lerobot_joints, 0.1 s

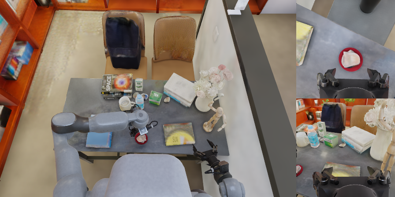R joints 43 -62 -106 139 42 -19 -17, 302 -326 235, 80 23 -55, 28 -96 0, 89. L joints -14 -66 72 -97 16 10 75, 391 20 105, 0 0 -100, -42 91 0, 82. Camera 45 -37 1296, 45 1 -89, 1 -100 0
{"right_j1.pos": 43.1, "right_j2.pos": -61.7, "right_j3.pos": -105.6, "right_j4.pos": 139.2, "right_j5.pos": 41.6, "right_j6.pos": -18.6, "right_j7.pos": -17.1, "right_grip.pos": 100, "left_j1.pos": -14.3, "left_j2.pos": -65.8, "left_j3.pos": 71.9, "left_j4.pos": -97.0, "left_j5.pos": 16.2, "left_j6.pos": 10.4, "left_j7.pos": 74.9, "left_grip.pos": 92}

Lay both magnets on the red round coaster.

{"done": true}
